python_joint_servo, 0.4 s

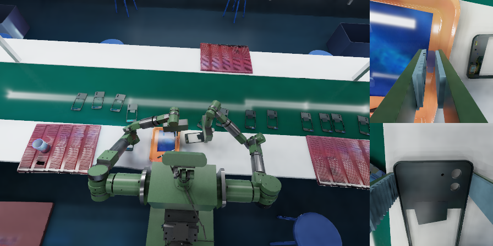R joints 158 -83 -139 -87 62 124 144, 422 -135 13, 0 0 -100, -99 -16 1, 74. L joints -142 -95 156 -103 -54 119 -98, 404 65 55, 0 -1 -100, 15 -99 1, 10. Camera -193 2 1247, 50 1 -87, 5 -100 2
right.servo_j([2.766, -1.442, -2.422, -1.524, 1.086, 2.167, 2.518])
right.gripper.move(0.074)
left.servo_j([-2.480, -1.666, 2.721, -1.791, -0.940, 2.086, -1.711])
left.gripper.move(0.010)

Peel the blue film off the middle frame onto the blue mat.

right.gripper.move(0.058)
left.servo_j([-2.495, -1.489, 2.746, -1.854, -0.987, 2.003, -1.644])
left.gripper.move(0.006)
